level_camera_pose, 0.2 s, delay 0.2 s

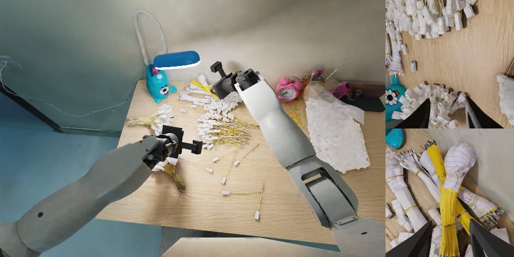R 99 689 557, -46 76 47, 71 0 70, 40. L -58 646 289, 20 84 51, -15 54 -83, 38. Base. Head 0 63. Camera 762, 0 89 45, 100 0 0
R525672389454576547571500570040 L486661322520584551485554417038 B500500500 E500500

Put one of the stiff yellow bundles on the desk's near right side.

R525674390455577546572501570040 L487657328517584551473554420038
